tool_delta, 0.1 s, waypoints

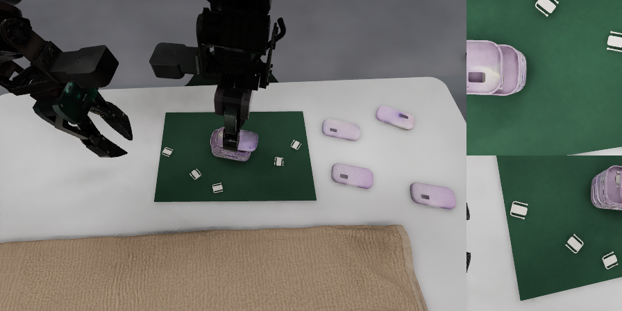R -219 476 278, 33 94 -5, -16 0 -99, 30. L 3 491 303, 0 100 0, 20 0 98, 47. Camera 559, 0 88 47, 100 1 0

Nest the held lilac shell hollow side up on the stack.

R500500500500500500499 L512501502500500499489
